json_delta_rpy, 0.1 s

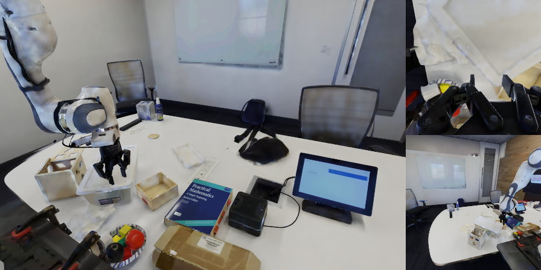R 426 49 156, -7 -6 -100, 100 -6 -7, 51. Camera 47 -533 647, 78 42 -46, 47 -88 -3

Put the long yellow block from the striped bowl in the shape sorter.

{"arm": {"position": {"x": -17.3, "y": -23.1, "z": -1.2}, "rotation": {"roll": 0.3, "pitch": -0.5, "yaw": -0.1}}}
